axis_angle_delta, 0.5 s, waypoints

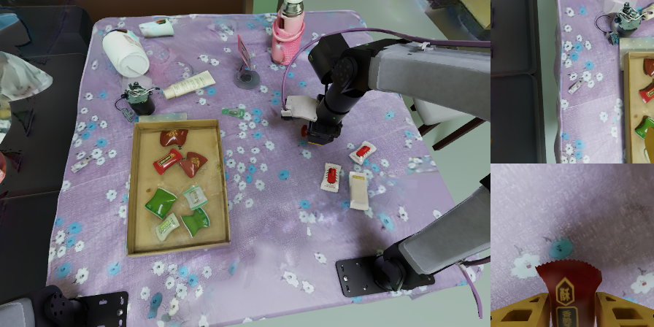R 328 -227 50, 10 1 -99, 94 -34 9, 24. L 275 347 319, 49 -1 -87, -2 -100 0, 93. Camera 29 12 559, 41 -10 -90, -13 -99 5

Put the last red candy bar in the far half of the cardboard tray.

right position: 0.8 0.3 1.8; rotation: 0.34 -0.94 0.00 3.4; gripper: 2.2
left position: 0.0 0.0 0.0
